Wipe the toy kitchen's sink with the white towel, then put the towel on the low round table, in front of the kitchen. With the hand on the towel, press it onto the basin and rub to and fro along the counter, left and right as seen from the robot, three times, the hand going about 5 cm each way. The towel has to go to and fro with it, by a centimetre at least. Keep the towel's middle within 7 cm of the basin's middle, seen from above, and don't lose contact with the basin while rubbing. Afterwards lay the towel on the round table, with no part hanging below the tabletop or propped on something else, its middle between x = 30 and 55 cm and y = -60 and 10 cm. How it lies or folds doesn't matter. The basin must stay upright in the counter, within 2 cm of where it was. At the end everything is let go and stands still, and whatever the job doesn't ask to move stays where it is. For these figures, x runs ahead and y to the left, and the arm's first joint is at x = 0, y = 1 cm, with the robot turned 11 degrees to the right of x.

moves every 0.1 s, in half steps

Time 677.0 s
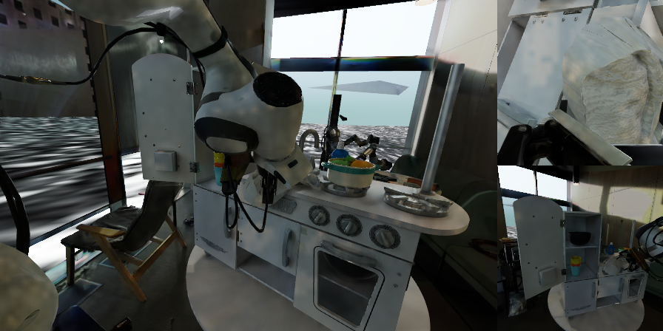C514 R518547389509567574511426566089e439454270

R526512526499498494460
R522504518499498494460
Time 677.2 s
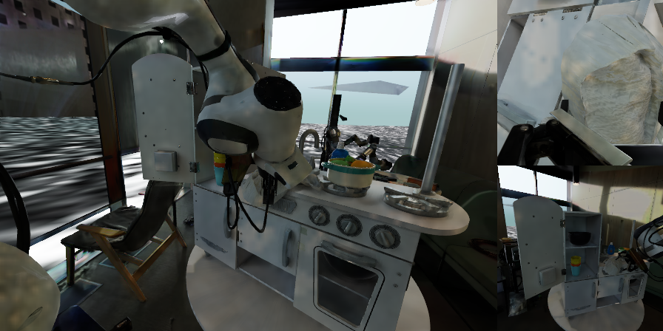C514 R519548391509567574511426566082e440454272

R521500512501498496460
R519500511500498497460
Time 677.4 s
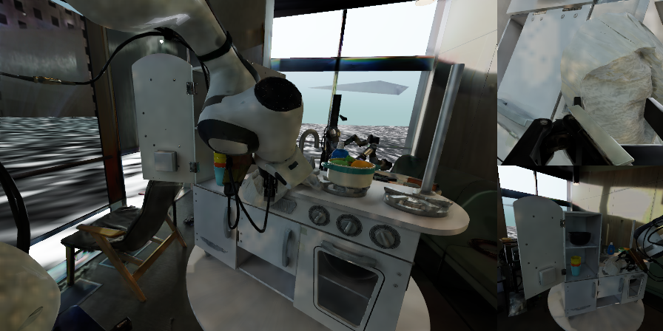C514 R519548391509567574511426566061e440454272

R516500511500496497460
R516500511498496496460
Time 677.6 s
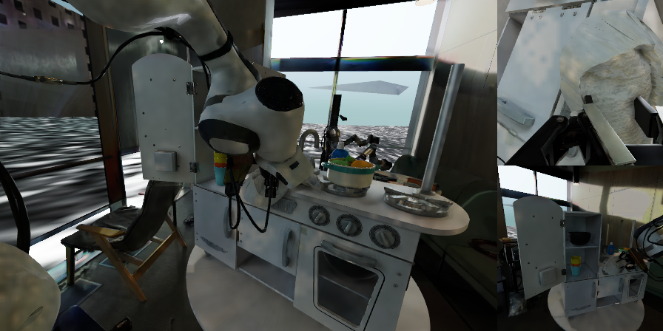C514 R520547391510567574510426566040e440454273

R512502511500496497460
R508502510498498499466
